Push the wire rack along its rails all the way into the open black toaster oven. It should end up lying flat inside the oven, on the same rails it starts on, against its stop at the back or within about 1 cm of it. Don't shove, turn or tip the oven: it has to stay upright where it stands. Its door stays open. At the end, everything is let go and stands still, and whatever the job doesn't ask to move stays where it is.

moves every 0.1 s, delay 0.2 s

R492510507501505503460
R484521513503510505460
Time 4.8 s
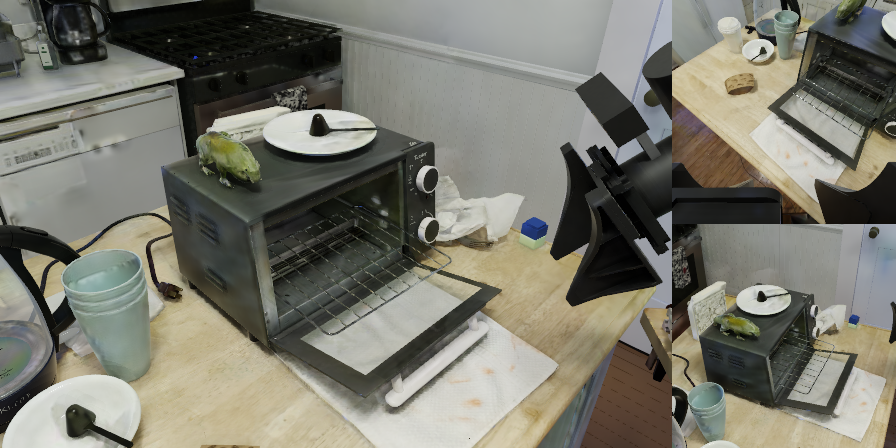C531 R555581360427567511514500599073

R483538519503515503460
R488553522502518498462
R490552521502518497484
R489554521502518497500
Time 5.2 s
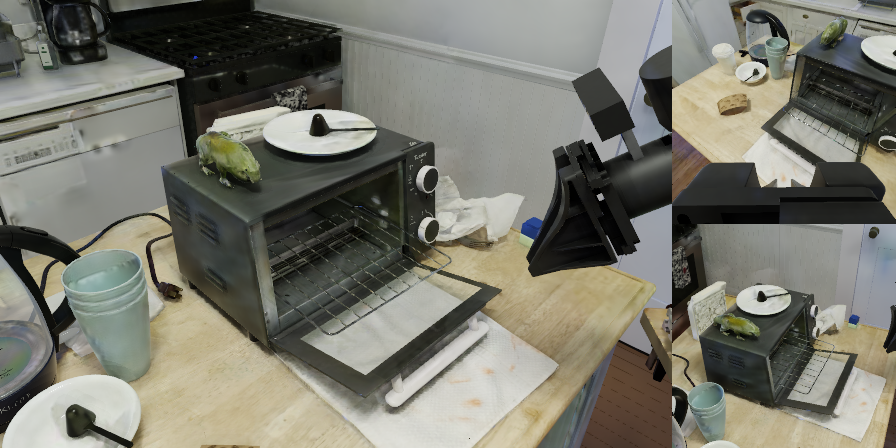C531 R546582365419555521524499597000

R488554522502519498500
R490552521501518498500
R492554522501518497500
R490553523502519498500
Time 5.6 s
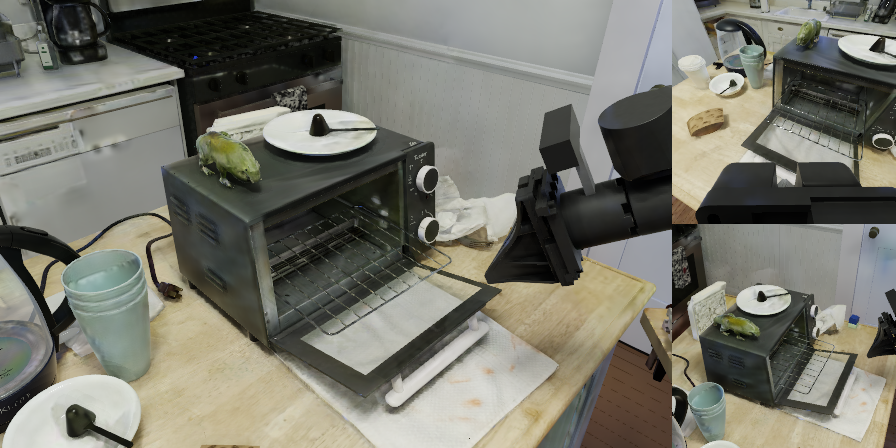C531 R538592371420548536540498592000

R491551522502517498500
R493553523501518498500
R494550522501517498500
R496547521501516497500
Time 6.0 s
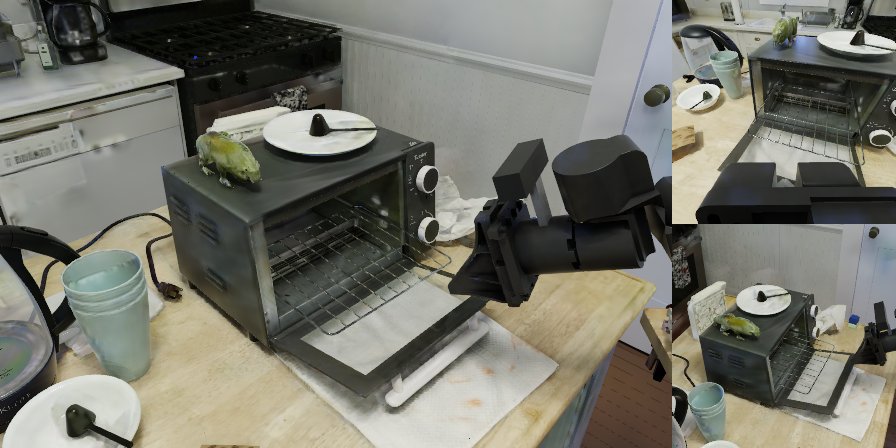C531 R530600378423541550554499584000

R501542517501513496500
R501535515501511497500
R501529513500510498500
R501528512500509497500
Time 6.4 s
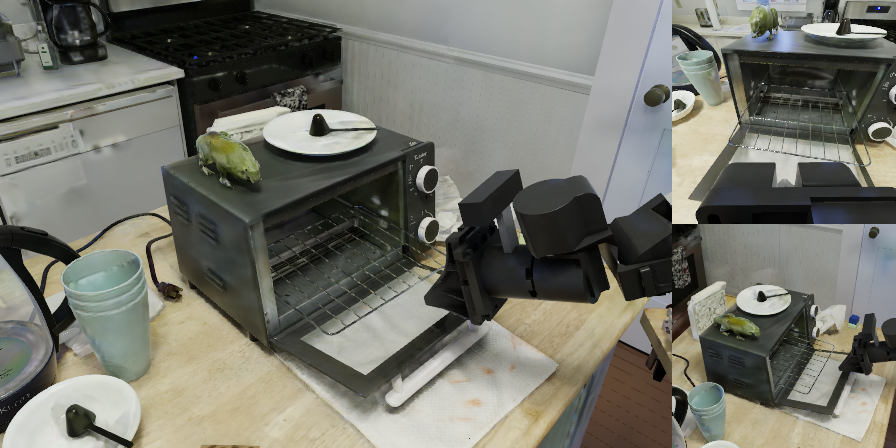C531 R526607383428537559564499577000

R501525511500508497500
R500520511500507498500
R499516510500506499500
R498514510500506500500
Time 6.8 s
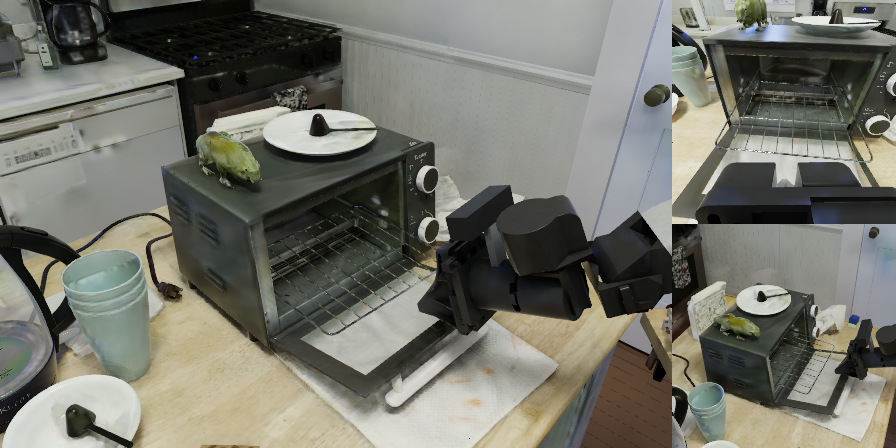C531 R525612385432537564568498573000

R498514511500506500500
R498515511500506499500
R500514510500505498500
R502513508499504498500
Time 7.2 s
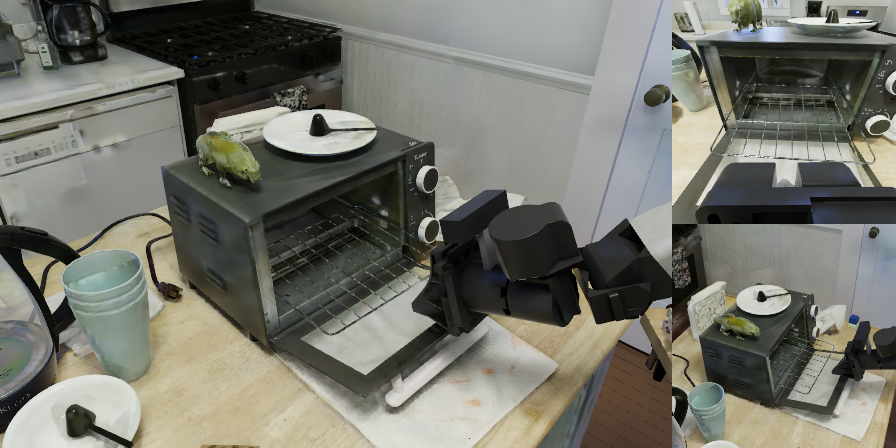C531 R523612386433535566570499571000

R503512507499504498500
R503512507499504498500
R503512506499503498500
R503513506499503498500
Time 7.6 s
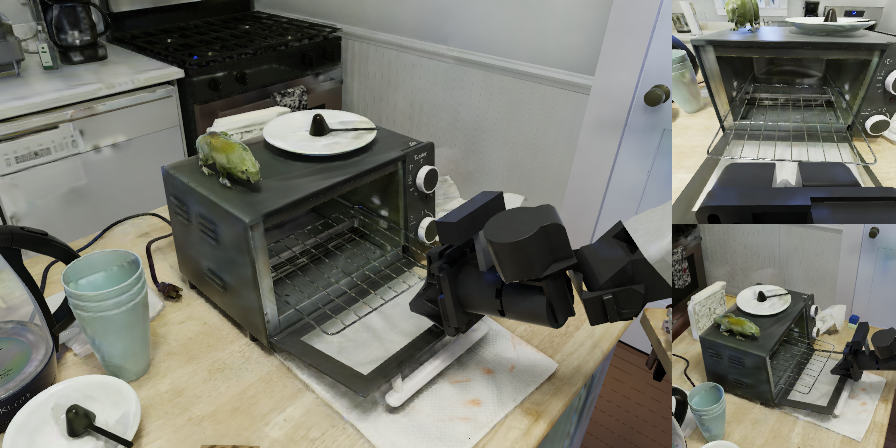C531 R523613387434535567571499570000

R503511505499502498500
R502507503
R502503501
R501502500
